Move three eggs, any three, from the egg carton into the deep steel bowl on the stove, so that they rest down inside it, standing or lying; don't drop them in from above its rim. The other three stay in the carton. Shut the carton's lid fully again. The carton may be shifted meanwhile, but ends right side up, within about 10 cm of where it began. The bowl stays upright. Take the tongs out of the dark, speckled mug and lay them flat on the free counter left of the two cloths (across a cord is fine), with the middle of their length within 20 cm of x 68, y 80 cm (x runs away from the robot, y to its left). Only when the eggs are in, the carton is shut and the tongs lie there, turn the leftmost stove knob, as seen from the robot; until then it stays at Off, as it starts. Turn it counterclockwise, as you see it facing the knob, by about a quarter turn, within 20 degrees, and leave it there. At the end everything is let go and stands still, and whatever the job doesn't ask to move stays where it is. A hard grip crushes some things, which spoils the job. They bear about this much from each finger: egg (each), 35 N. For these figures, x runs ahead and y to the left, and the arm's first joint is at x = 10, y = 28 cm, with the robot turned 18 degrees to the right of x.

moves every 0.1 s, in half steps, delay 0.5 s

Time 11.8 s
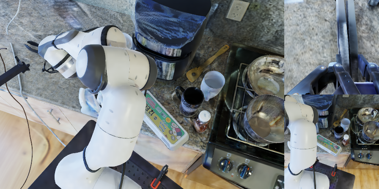C564 R403762421443576530547501588037e487640335

R495514514
R497512510
R500508506
R500504504
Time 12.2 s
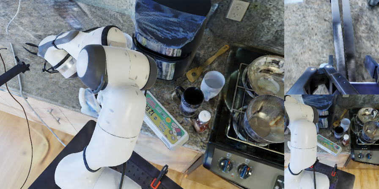C564 R403762421443576530547501588058e487641336

hold
hold
R502496498
R502496496
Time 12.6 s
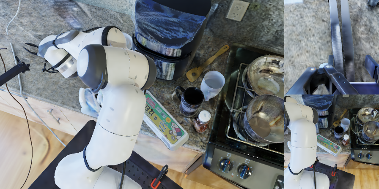C564 R402764423442576531547500588058e486642337

R502496496
R502496496
R502496496
R502496496
